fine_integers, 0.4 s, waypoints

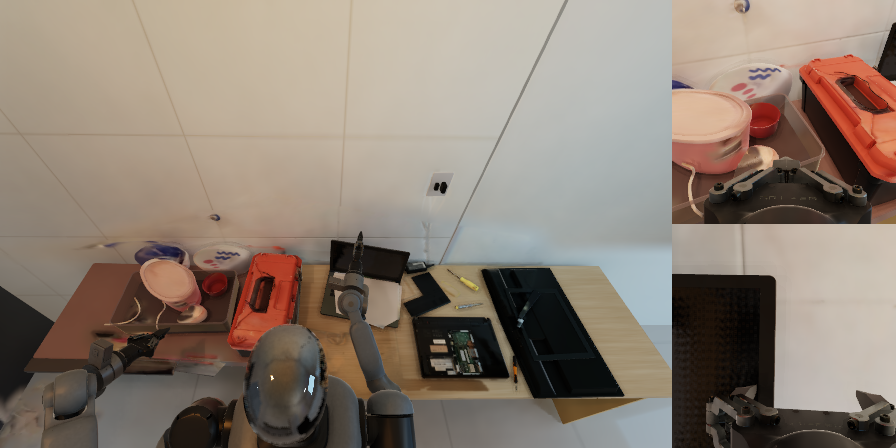R 675 -201 281, 98 -18 0, 0 -1 100, 103. L 301 454 268, 76 -30 -58, -37 -93 -1, 0. Camera -126 -61 1269, 67 -3 -74, -2 -100 3
67484,-20065,28125,13014,10682,10835,10320,30143,45447,26767,26028,-5130,13484,0

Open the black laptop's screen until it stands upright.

70354,-20740,27861,12963,10706,10768,10316,30132,45454,26753,26059,-5100,13462,0
